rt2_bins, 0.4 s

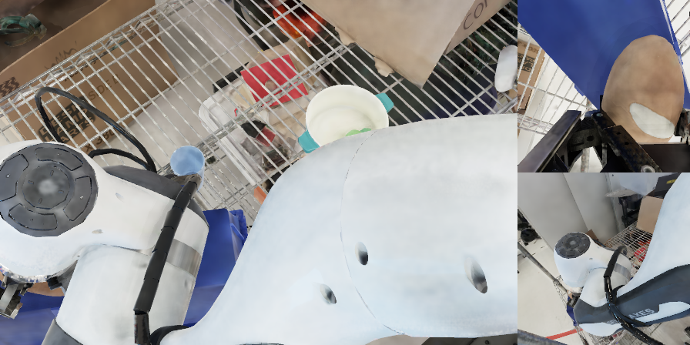R 685 414 155, 33 21 -92, -54 84 0, 55. Camera 340 332 864, 35 -26 -90, -60 -80 0

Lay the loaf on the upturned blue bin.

0 128 128 128 129 128 128 14
